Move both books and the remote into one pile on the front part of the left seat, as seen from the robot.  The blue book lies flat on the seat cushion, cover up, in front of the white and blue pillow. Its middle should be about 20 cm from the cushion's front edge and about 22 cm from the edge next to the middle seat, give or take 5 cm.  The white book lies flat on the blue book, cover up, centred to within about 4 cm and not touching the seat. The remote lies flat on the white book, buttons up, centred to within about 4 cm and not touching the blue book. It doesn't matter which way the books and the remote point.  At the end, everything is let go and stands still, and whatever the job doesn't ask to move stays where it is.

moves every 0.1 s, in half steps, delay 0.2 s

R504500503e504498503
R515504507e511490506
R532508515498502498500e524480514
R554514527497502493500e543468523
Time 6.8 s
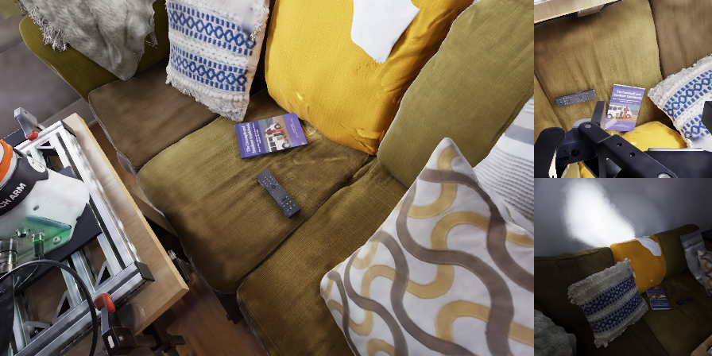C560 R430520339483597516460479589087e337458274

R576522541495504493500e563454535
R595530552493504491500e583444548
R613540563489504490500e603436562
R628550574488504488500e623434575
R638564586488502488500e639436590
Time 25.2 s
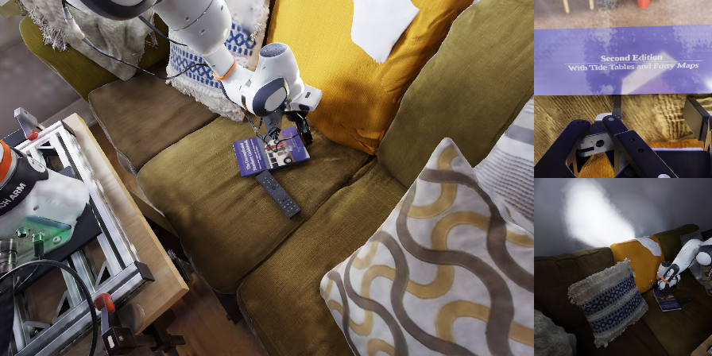C560 R509685393523597496475510596059e433535359

R457500489497494504500
R445500487497494506500
R434500483495492505500
R422498479493492507500
R421498477493488507500
R419496474494488509500
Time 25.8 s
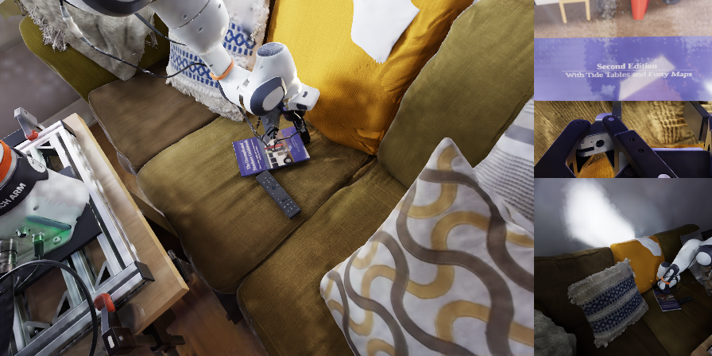C560 R506685393523597495473511596059e432534361

R419494476496482510500
R418492478498476510500
R416492480500472512500
R414490482502470514500
R412490481504472515500
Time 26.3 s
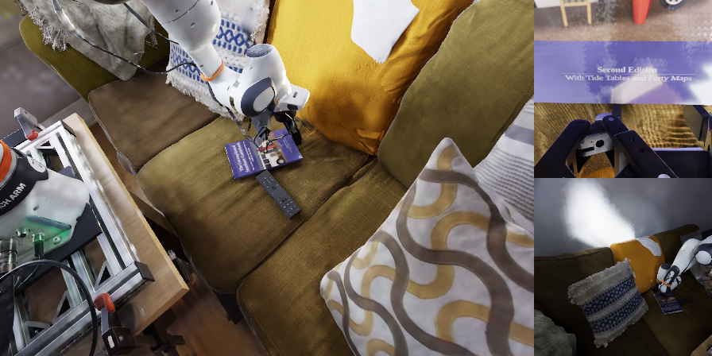C560 R498686392522598495465512593059e430531362

R413488477506474515500
R414488470505480517500
R415486464503486517500
R414488453500496514500
R412490445496504513500
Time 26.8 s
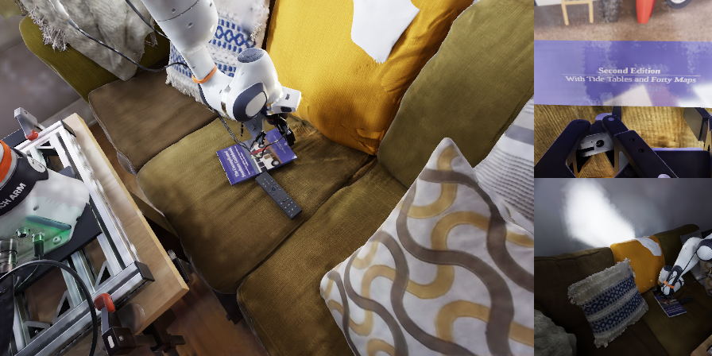C560 R492685392519598500456508589059e431528361

R416490442494510509500
R416490431490518509500
R410490420488524510500
R401490411486528512500
R389492400486532514500
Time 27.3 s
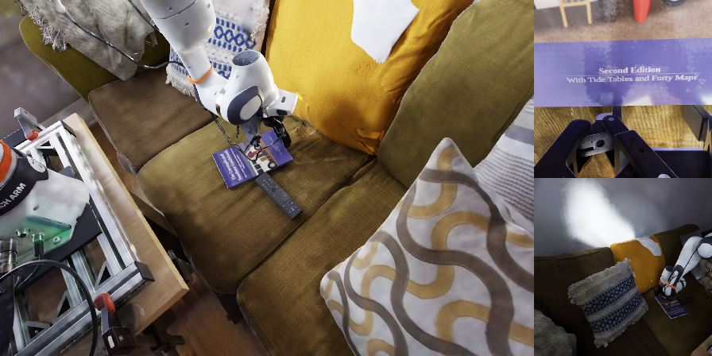C560 R490684390520598501460507592059e431526362

R386496402485526516500
R384500404485520518500
R382506403485514520500
R382508405482512521500
R380510405482512521500
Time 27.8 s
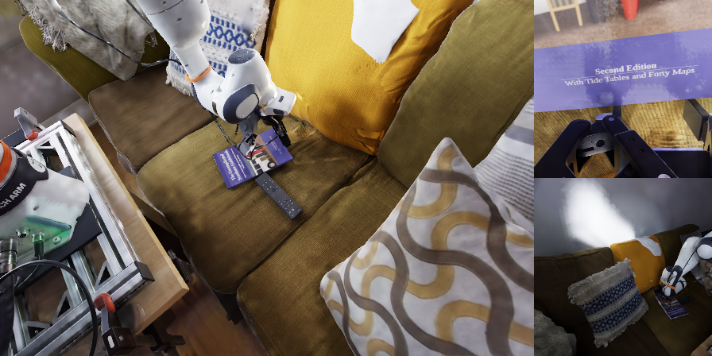C560 R491682390523597500469507595059e429525364

R380510405482512521500
R380510405482512521500
R380510407484510524500
R380510407484510524500
R380510407484510524500
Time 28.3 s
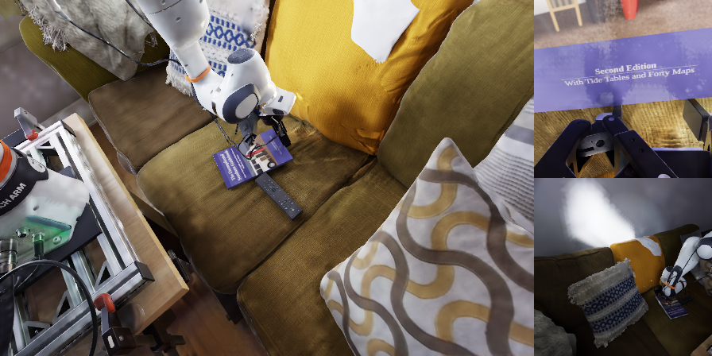C560 R491682390524597500469508595059e429525364

R380512407484510524500
R380512407484510524500
R380512407484510524500
R500500500500500500500
hold
R505502507
R503500507
R503496507
R500494502
R498494500
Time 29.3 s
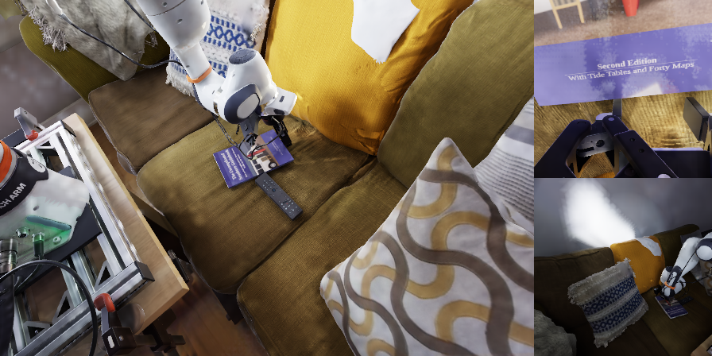C560 R492683391524597500469508595059e429526364

R496494497
R494494499
R498500500492494511500
R500508500484486522500
R496506501484484524500
R496502499490484523500
